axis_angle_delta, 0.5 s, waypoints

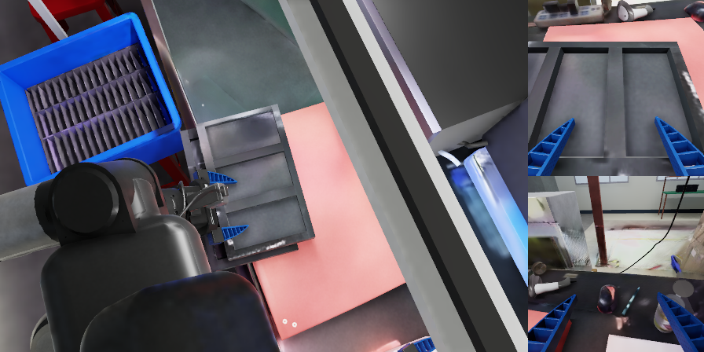R 437 -213 245, 95 15 -29, 15 -99 -1, 102. L 164 242 123, 80 -8 -60, -10 -100 0, 102. Camera 137 -8 1158, 10 27 -96, 94 -35 0

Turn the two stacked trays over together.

left position: 0.0 0.0 2.8; rotation: -0.42 0.77 -0.48 0.1; gripper: 10.2
